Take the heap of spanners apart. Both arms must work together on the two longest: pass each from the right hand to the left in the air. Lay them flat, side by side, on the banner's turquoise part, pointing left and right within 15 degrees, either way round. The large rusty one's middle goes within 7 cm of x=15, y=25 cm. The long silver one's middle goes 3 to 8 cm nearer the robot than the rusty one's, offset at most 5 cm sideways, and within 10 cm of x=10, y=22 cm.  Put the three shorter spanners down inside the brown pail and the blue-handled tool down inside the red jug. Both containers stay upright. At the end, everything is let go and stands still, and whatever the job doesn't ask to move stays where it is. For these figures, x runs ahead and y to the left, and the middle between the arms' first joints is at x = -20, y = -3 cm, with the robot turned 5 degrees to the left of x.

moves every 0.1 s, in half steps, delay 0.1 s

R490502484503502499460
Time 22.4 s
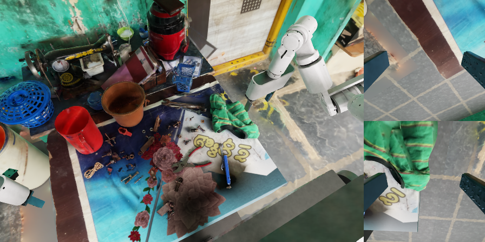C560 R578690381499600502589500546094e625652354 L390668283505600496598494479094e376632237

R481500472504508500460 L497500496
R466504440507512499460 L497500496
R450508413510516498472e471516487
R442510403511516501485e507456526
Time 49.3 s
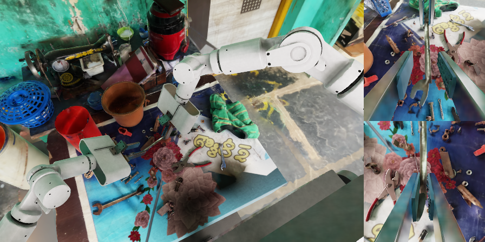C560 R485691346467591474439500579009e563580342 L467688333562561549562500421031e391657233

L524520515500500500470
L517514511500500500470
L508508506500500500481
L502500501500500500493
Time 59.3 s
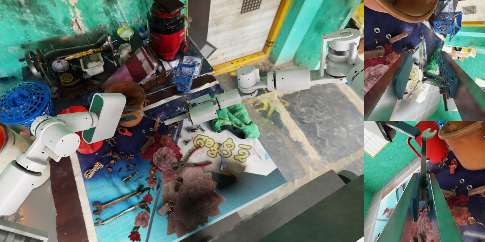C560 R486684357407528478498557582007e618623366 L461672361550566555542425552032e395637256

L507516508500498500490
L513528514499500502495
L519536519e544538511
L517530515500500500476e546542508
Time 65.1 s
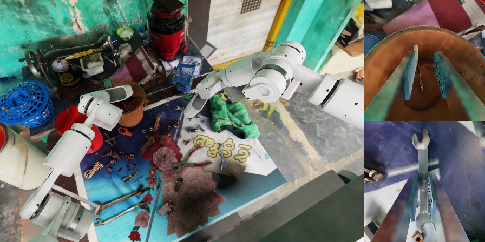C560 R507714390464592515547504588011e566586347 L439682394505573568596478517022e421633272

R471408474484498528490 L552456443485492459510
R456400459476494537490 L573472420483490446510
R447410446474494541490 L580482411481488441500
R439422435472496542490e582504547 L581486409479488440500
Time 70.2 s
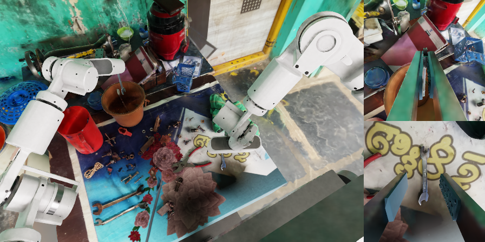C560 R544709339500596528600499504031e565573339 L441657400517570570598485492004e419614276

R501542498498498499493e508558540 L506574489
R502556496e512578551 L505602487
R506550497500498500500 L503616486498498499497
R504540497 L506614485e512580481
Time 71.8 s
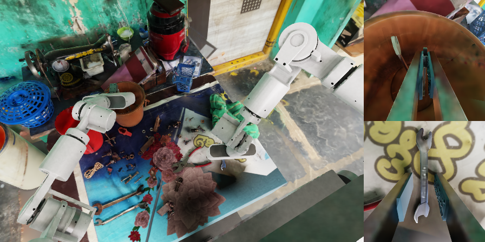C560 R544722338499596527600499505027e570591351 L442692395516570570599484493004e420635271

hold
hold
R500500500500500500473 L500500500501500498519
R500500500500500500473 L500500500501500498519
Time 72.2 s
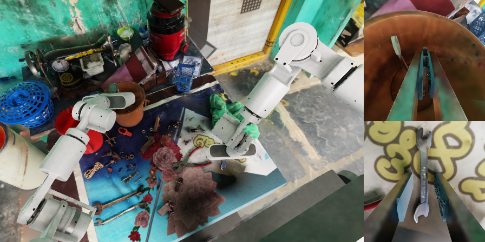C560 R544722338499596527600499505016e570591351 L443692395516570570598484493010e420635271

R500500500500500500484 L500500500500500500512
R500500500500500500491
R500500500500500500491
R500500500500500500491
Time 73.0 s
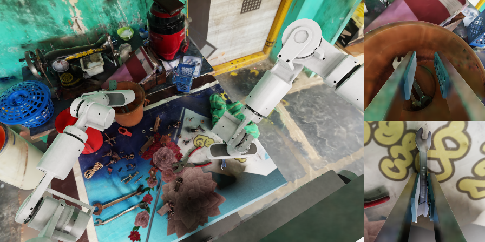C560 R543715338500597523600500501009e576588354 L445683394518571568598479495022e418633271

R454422524475540509491 L545452447478492468510
R435416530464554513491 L565470421471486456510
R418428536461560514491 L575482411468484452500
R406440542461560514491 L578488405467486451500
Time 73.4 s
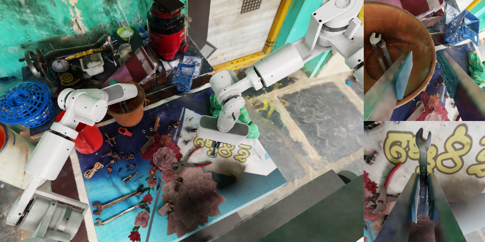C560 R529700344496600503595505468009e587588360 L457676380534575557587453510032e415635269

R401454543460560513491 L579488404468486449500
R393462546459560515491e491568504 L581488404468486449500
R394464544460560516491e475568496 L569492419471488456500e490542472
R397466542461558514491 L559494429476490463500e490538472
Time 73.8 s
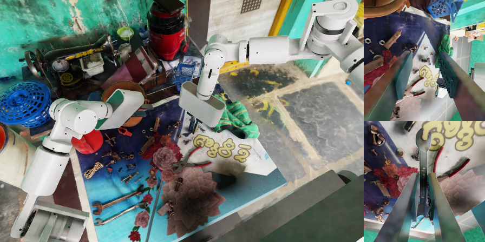C560 R507691355480596478570498428009e587598361 L474674360556570544562429534032e414643264

R422474529470542509491 L535498458486494479500
R443482518478530507491 L515502481494498490500
R469490509489516503491 L506498492
R492498503
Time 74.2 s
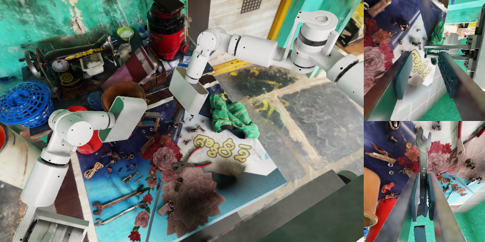C560 R494686360468590469551489415009e581604358 L479673354562567541553425540032e413648261

hold
hold
hold
hold
L504506505500500500490
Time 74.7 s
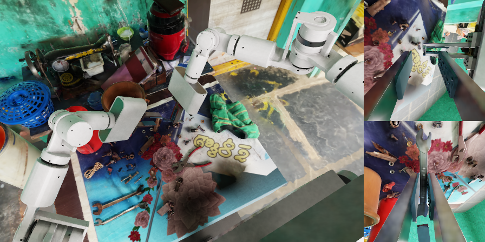C560 R494686360468590469551489415009e580604358 L479673354562567541553425540032e413648261

L510514507499500502490
L520524513497500501495
L528530519
L526526516500500500476
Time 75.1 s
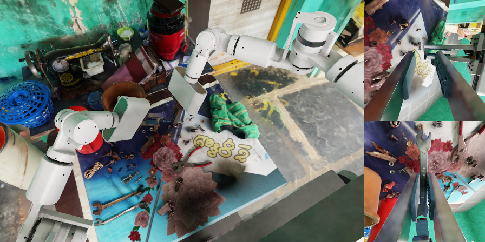C560 R494686360468590469551489415009e580605358 L483678357562567541553426542018e416648262

L519520512500500500477
L508510506500500500488e491488504
Le483486502
hold
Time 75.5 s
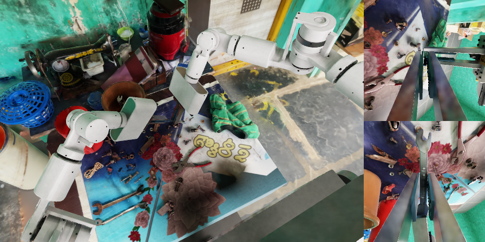C560 R494687360469590469550488415009e580605358 L485680358562567541553426541004e417647263

hold
hold
hold
R500498500499500502533
R500498500500500500533
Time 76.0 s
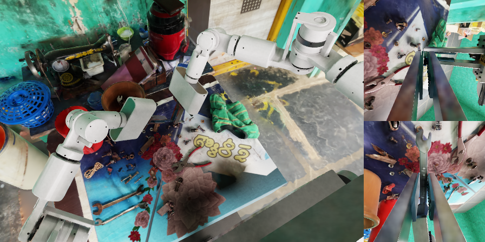C560 R494687359468589468551488415017e581604358 L485680358562567541553426541004e416647263

R507486508500500500525 L496496503501500503497
R514474512500500500511 L494492503
R539464520 L472472515504502513498
R562456528 L451454524509502527498e476434526
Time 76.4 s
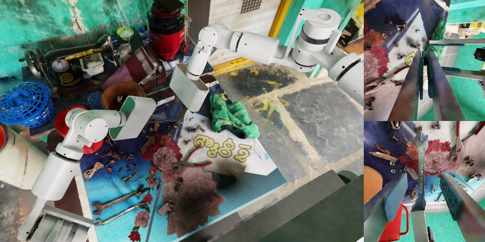C560 R499680362468589468551488415042e588601361 L481677360557571541559430540003e414640266

R587462536 L430434536511502535498e475412532
R603472540 L415424542514504543498
R583482532 L408434547516504544498
R561486522 L400448550514504543498
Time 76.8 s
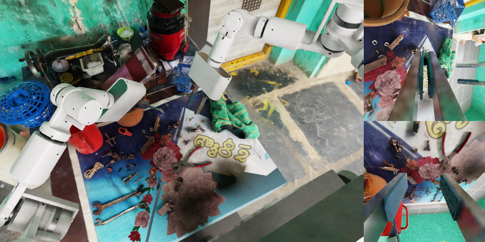C560 R516675368469590468550487414042e601597366 L465664368538580547577445532003e412626271

R531494509e532506508 L398464549513502540498
R510498503e512510504 L403474549512502538498e516468513
L430482536508502529498e520488510
L460488520505500516498
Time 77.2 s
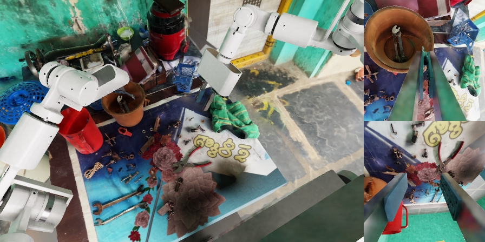C560 R520674369468589468551488415042e607597367 L445659378515583553590466527003e413616274

L481494510503500508498
L495500502
hold
hold
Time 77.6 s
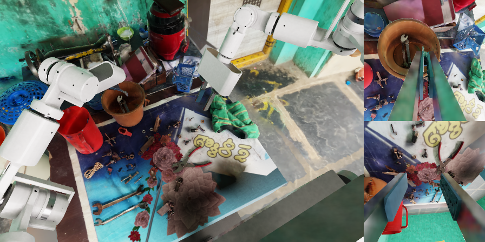C560 R520674369468589468551488415042e607597367 L443658379513583554591469527003e414616274

hold
L501518503
L502538505
L504572509
L504602513
L505614512e524566492
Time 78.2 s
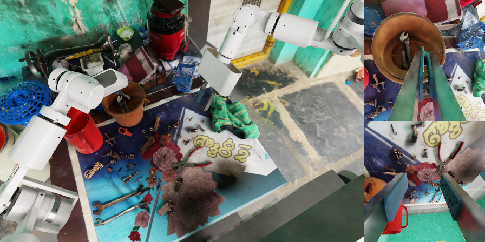C560 R520674369468589468551488415042e607597367 L443672381513583554591469527003e416622274

L505612512e529560492
L506590510
L505566507
L502540505
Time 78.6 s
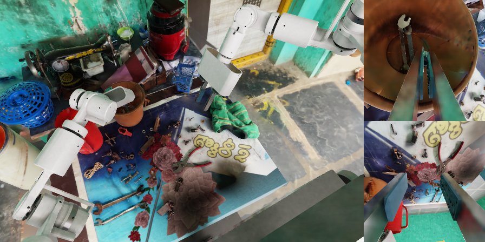C560 R520674369468589468551488415042e607597367 L444693383513583554591469527003e421631273

L503520504
L502510501
hold
hold
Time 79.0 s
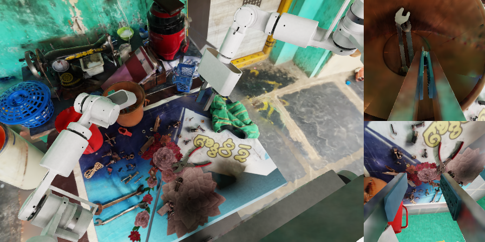C560 R520674369468589468551488415042e607597367 L444695384513583554591469527003e422632273

hold
hold
L500500500501500498520
L500500500501500498520
L500500500500500500512
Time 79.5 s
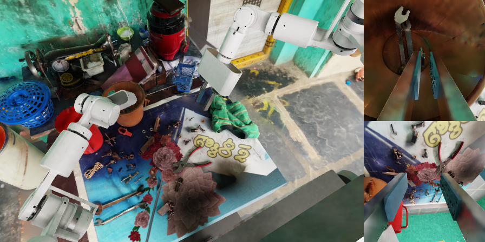C560 R520674369468589468551488415042e607597367 L445695384513583554591468527022e422632273

hold
hold
hold
L499480497
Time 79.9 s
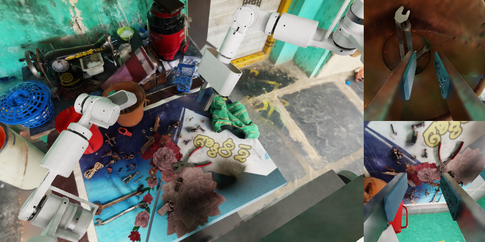C560 R520674369468589468551488415042e607597367 L445695384513583554591468527022e421632273

L496462495
L494430486
L492404476
L489410469
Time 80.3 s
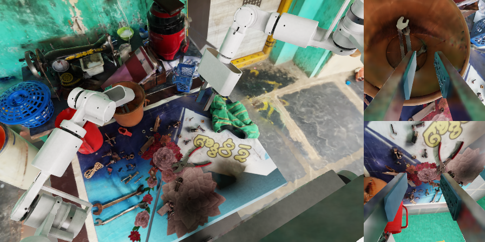C560 R520674369468589468551488415042e607597367 L444679380513583554591468526022e416629272

L487422464
L492452476
L497478489
L498492495
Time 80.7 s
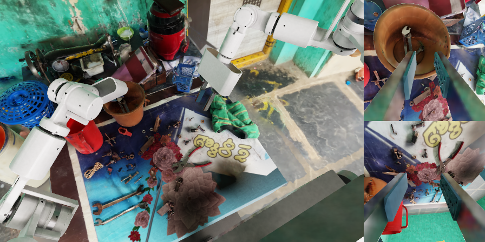C560 R520674369468589468551488415042e607597367 L442670375513583554591468526022e412627271

hold
hold
hold
hold
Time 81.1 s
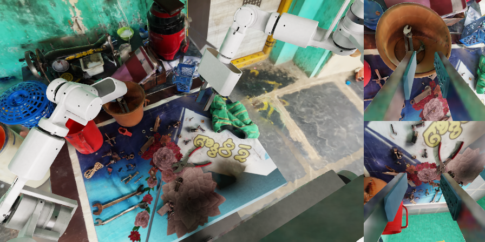C560 R520674369468589468551488415042e607597367 L442669375513583555591468526022e412627271

hold
hold
hold
hold
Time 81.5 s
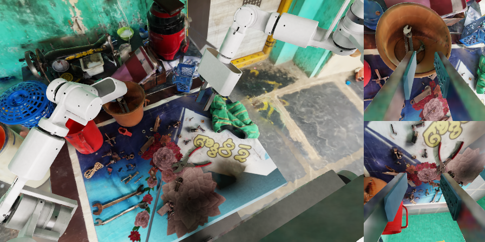C560 R520674369468589468551488415042e607597367 L442669375513583555591468526022e412627271

hold
hold
hold
hold
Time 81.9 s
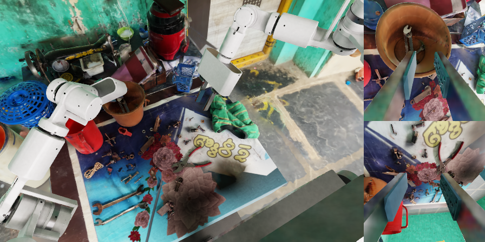C560 R520674369468589468551488415042e607597367 L442669375513583555591468526022e412627271

hold
hold
hold
hold
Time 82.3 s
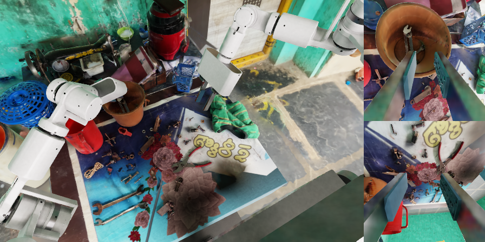C560 R520674369468589468551488415042e607597367 L442669375513583555591468526022e412627271

done
